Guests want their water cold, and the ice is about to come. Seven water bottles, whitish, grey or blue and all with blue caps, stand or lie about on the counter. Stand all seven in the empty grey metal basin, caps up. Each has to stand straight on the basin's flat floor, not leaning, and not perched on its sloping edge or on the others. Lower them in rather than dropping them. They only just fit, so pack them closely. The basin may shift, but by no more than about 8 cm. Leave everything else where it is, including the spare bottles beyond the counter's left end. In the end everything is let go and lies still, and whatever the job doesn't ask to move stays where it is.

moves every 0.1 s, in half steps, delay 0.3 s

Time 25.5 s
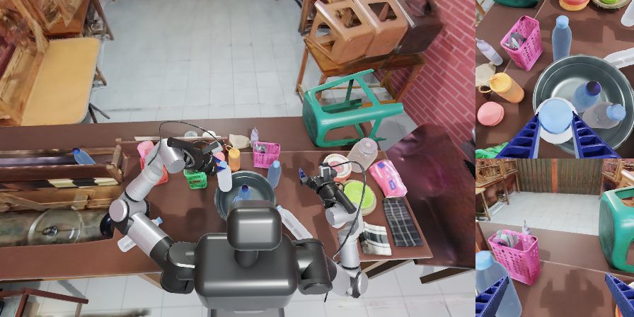C558 R581765405473524593596500528103e604779285 L482746394565571528540500408034e398727337

L540572501
L541574503
L538574501
L534572500
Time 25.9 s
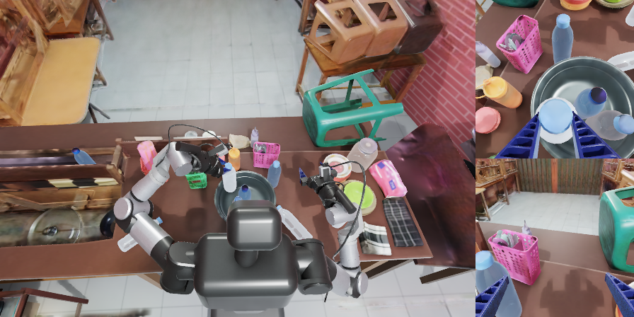C558 R581765405473524593596500528103e604779285 L489755396565571529540501408034e400731339

L524570499
L514570496
L507556495
L505542493
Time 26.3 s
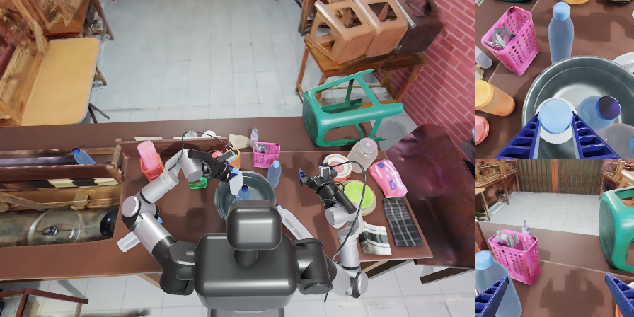C558 R581765405473524593596500528103e604779285 L496769397565571529540501408034e403739341

L503524496
L501518496
L501508496
L501506496
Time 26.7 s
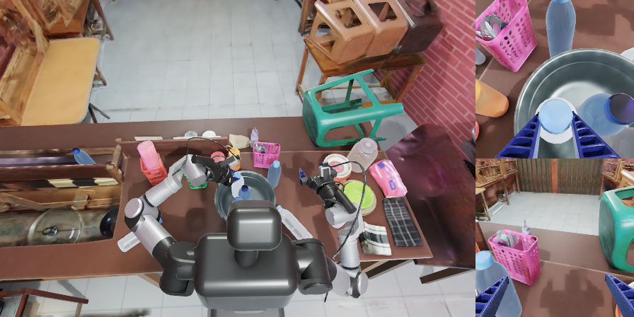C558 R581765405473524593596500528103e604779285 L497778397565571529540500408034e404744340

L501504496
L501502496
L501502496
L501502496
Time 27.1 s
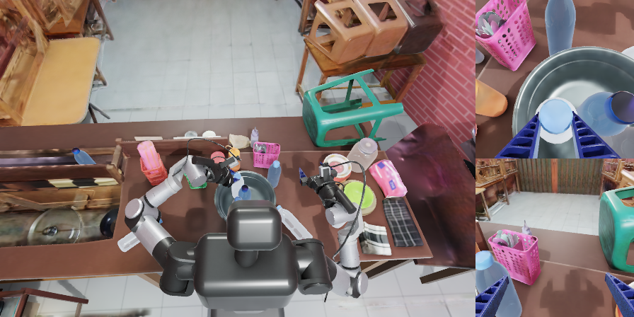C558 R581765405473524593596500528103e604779285 L497780397565571529540500408034e404745340

L502502498
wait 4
L500502500500500500520
L500502500500500498520
L498504500500500500514
L498506496
L498504498
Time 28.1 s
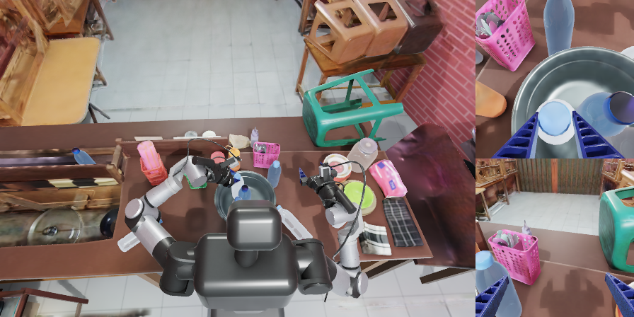C558 R581765405473524593596500528103e604779285 L498780397565570528540501408044e404745340

L498504498
L498506498
L498504498
hold
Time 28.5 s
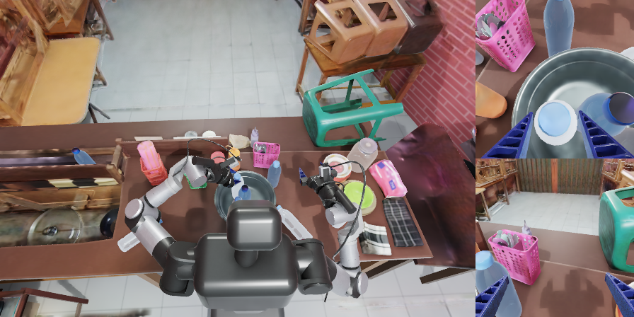C558 R581765405473524593596500528103e604779285 L498780397565570529540501408052e404745340

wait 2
L492488497
L483472494
L456468485499498504500
L431472476495498511500
L406502469492496519511
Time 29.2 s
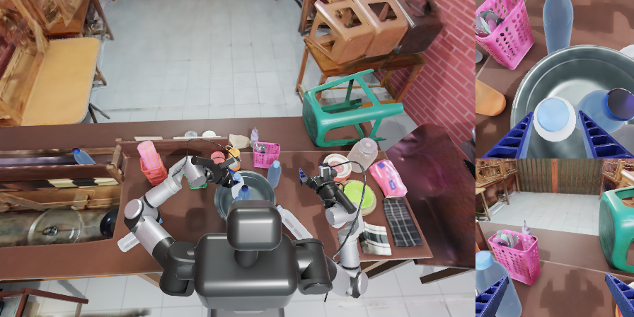C558 R581765405473524593596500528103e604779285 L496779396565571528540500408052e402744339

L391526467491494523511
L384540462489494526506
L382540462489494526500
L384542460487492528500
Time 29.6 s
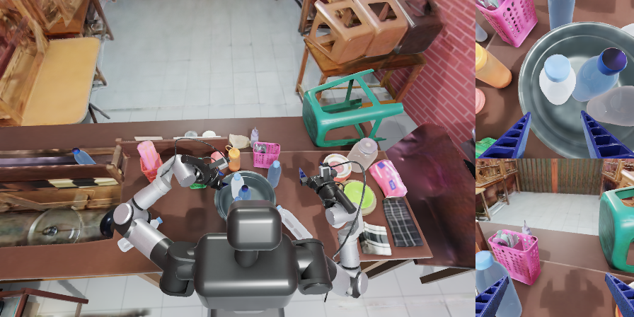C558 R581765405473524593596500528103e604779285 L480777391556579526542500409059e395738333

L384542460485492528500
L384542460484492530500
L382542460482490530500
L382544460482490530500
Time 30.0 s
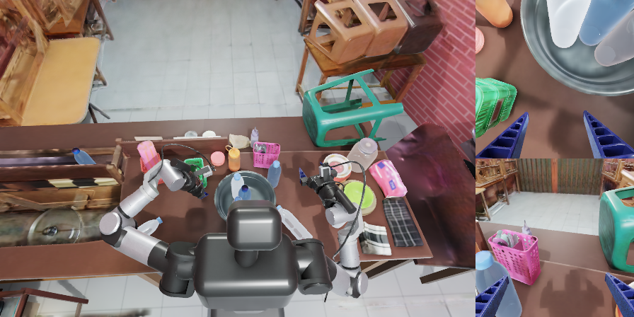C558 R581765405473524593596500528103e604779285 L455786382538590520546501411062e388733323

L382546458482488532500
L384544456480488533500
L384544456478488533500
L388542457478488531500
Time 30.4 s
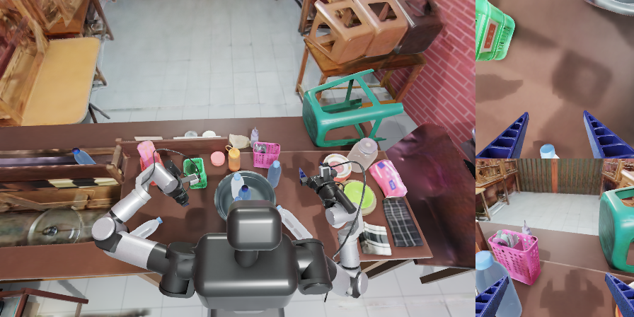C558 R581765405473524593596500528103e604779285 L430795374515598510552501415062e384729317

L394538459477488529500
L424528469485490522500
L453520480490494513500
L481510490495498505500
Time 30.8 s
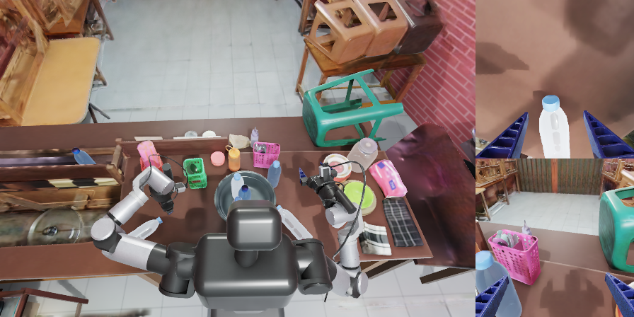C558 R581765405473524593596500528103e604779285 L409803366493600496558501419062e383729315

L496504499e500490504
Le500490504
hold
hold
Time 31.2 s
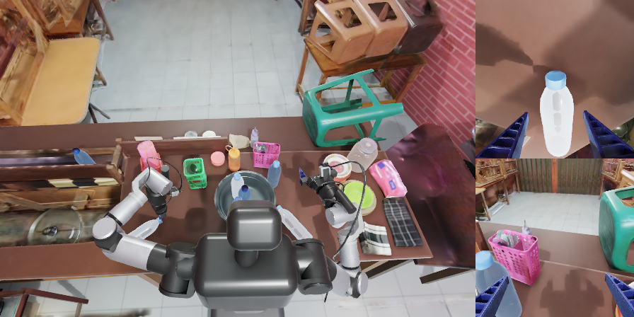C558 R581765405473524593596500528103e604779285 L397808361482598487562501421062e384730315

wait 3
L500510498
L498520498
L491544493498500502500
L489562489
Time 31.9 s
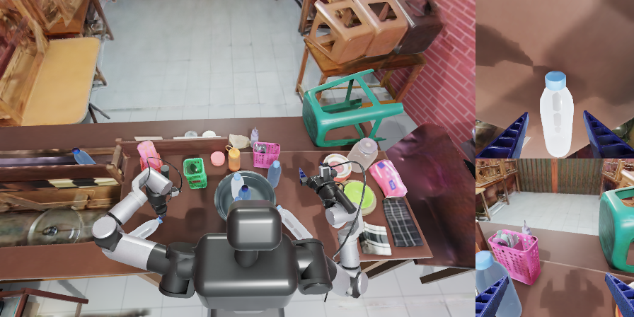C558 R581765405473524593596500528103e604779285 L397808361482598487562501421062e384729315

L488570485496498500495
L488568487498498502495
L491556489498500500492
L493544489498500500494
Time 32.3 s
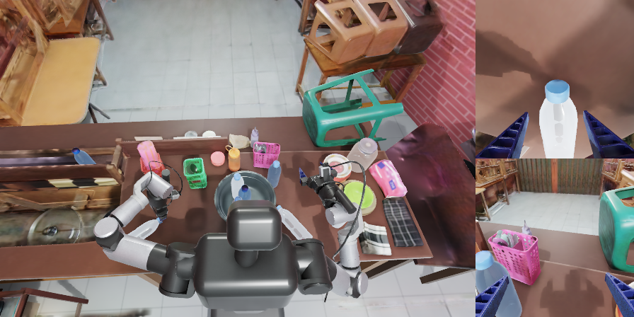C558 R581765405473524593596500528103e604779285 L395817360481597487562502421061e384733315

L493526493500500500495
L499516494
L498508498500500500463
L498506498498500500464
